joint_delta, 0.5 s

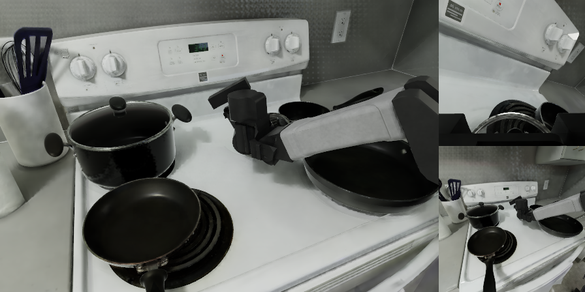R joints 27 157 123 25 56 -22, 643 161 70, 87 -49 -9, -38 -78 50, 32. Camera 76 494 416, 78 -31 -54, -38 -92 -2

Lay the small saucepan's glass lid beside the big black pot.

R505458532372472556468
